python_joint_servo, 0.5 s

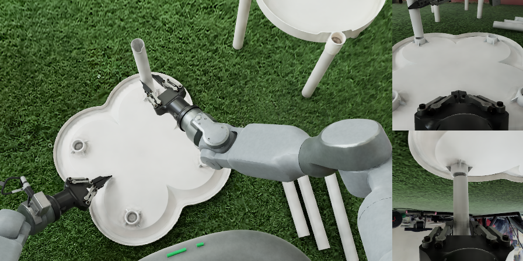R joints -15 73 -73 50 -109 -29 -20, 640 -3 132, 85 41 -34, -44 90 -2, 28. L joints 34 -58 40 -34 -36 -33 39, 441 158 22, 34 -78 -53, -92 -40 -1, 0. Camera 119 8 1248, 30 -8 -95, -26 -96 0
right.servo_j([-0.260, 1.273, -1.272, 0.873, -1.897, -0.507, -0.352])
right.gripper.move(0.028)
left.servo_j([0.598, -1.007, 0.694, -0.602, -0.635, -0.577, 0.687])
left.gripper.move(0.000)

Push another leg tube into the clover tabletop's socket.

right.servo_j([-0.291, 1.285, -1.219, 0.837, -1.922, -0.503, -0.331])
right.gripper.move(0.000)
